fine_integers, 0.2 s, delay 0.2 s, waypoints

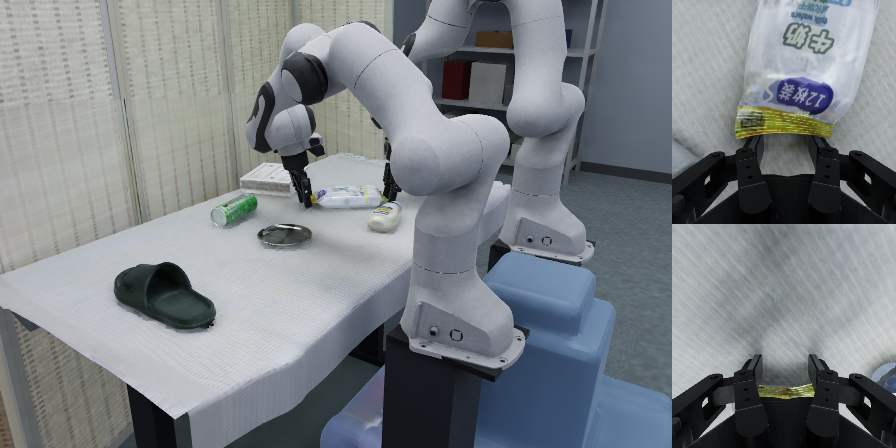R 438 -299 24, 12 17 -98, -74 67 3, 45. L 621 -120 23, -11 -19 -98, -85 53 -1, 45. Camera -375 1088 573, 55 -75 -37, -81 -59 0
43828,-29857,2441,-12022,27009,1626,4515,62076,-12028,2337,14227,-25821,1636,4477

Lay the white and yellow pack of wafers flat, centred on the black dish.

44658,-28900,3774,-12020,26978,1243,4491,61449,-12474,3448,14535,-25647,1460,4473
